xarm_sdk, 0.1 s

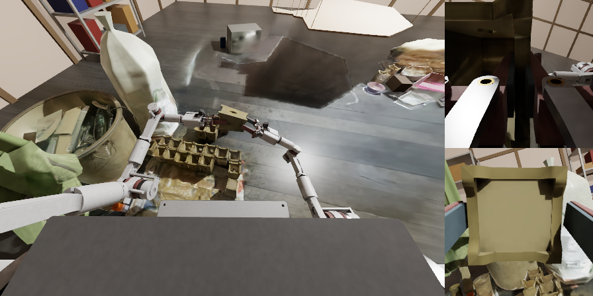R 623 -92 529, 29 90 33, 94 -20 -27, 77. L 606 0 547, -11 -99 4, -95 12 27, 7. Base. Camera 117 0 1046, 56 1 -83, 1 -100 0
right.set_servo_cartesian([622.9, -92.1, 529.3, -39.2, -64.6, -65.5])
right.set_gripper_position(838)
left.set_servo_cartesian([606.5, 0.5, 547.4, 82.6, -73.9, 0.7])
left.set_gripper_position(72)
base.move(0.0, 0.0, 0.0)

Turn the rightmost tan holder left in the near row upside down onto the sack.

right.set_servo_cartesian([622.9, -92.1, 529.3, -39.1, -64.6, -65.5])
right.set_gripper_position(808)
left.set_servo_cartesian([606.5, 0.5, 547.3, 82.6, -73.9, 0.6])
left.set_gripper_position(0)
